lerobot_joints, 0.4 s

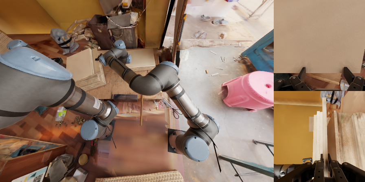R joints -39 -154 -34 -178 229 -96, 572 468 193, -3 100 -8, 3 -8 -100, 12. L joints -29 -97 -105 -68 90 126, 368 690 190, 0 1 -100, -91 -42 -1, 88. Camera 72 -21 765, 37 12 -92, 14 -99 -7
{"right_j1.pos": -39.0, "right_j2.pos": -153.5, "right_j3.pos": -34.2, "right_j4.pos": -178.3, "right_j5.pos": 229.3, "right_j6.pos": -96.2, "right_grip.pos": 14, "left_j1.pos": -29.1, "left_j2.pos": -96.7, "left_j3.pos": -104.8, "left_j4.pos": -67.9, "left_j5.pos": 90.2, "left_j6.pos": 125.7, "left_grip.pos": 100}

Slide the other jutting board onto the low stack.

{"right_j1.pos": -38.7, "right_j2.pos": -154.7, "right_j3.pos": -28.7, "right_j4.pos": -185.3, "right_j5.pos": 229.9, "right_j6.pos": -98.9, "right_grip.pos": 0, "left_j1.pos": -28.8, "left_j2.pos": -97.0, "left_j3.pos": -105.0, "left_j4.pos": -67.7, "left_j5.pos": 90.1, "left_j6.pos": 125.9, "left_grip.pos": 100}
